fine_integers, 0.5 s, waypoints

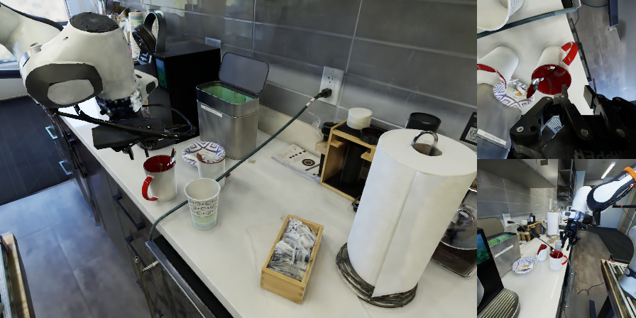R 438 68 170, 17 30 -94, -93 37 -5, 34. Camera 249 -579 555, 52 66 -54, 79 -62 1
43781,6758,16976,-15898,23231,2247,3430

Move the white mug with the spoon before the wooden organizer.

45171,9160,9910,-15888,23237,2258,3478
